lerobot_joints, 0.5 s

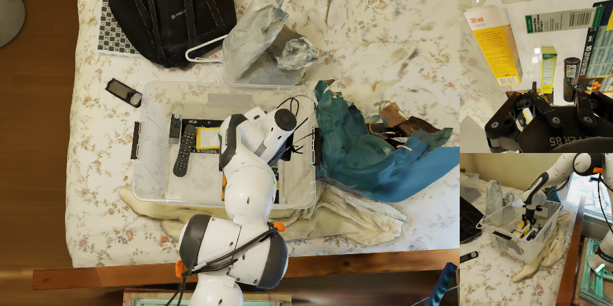R joints -17 40 2 -107 21 140 -114, 602 -121 65, 1 26 -96, -99 13 3, 56. Camera 251 -68 1423, 24 1 -97, 3 -100 0
{"j1.pos": -17.4, "j2.pos": 39.8, "j3.pos": 2.1, "j4.pos": -107.2, "j5.pos": 21.2, "j6.pos": 139.9, "j7.pos": -114.0, "grip.pos": 64}

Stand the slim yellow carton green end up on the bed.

{"j1.pos": -18.4, "j2.pos": 45.8, "j3.pos": 3.2, "j4.pos": -104.3, "j5.pos": 22.4, "j6.pos": 144.5, "j7.pos": -115.6, "grip.pos": 63}
